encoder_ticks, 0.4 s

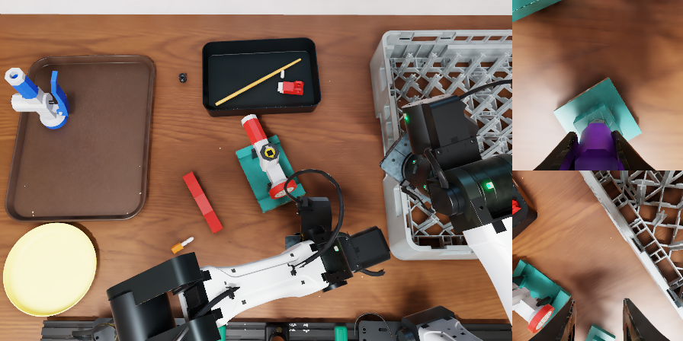R joints 19 71 75 -68 11 52, 275 -196 253, 47 -5 -88, -53 -82 -23, 28. L joints -70 106 68 -46 -18 -71, 173 -61 63, 34 0 -94, 3 -100 1, 20. Camera 29 38 898, 34 1 -94, 1 -100 0
2267,2854,2901,1272,2177,2639,28,1246,3249,2825,1522,1844,1243,20

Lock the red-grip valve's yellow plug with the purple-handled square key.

2267,2854,2901,1272,2177,2639,28,1247,3224,2860,1497,1844,1243,8
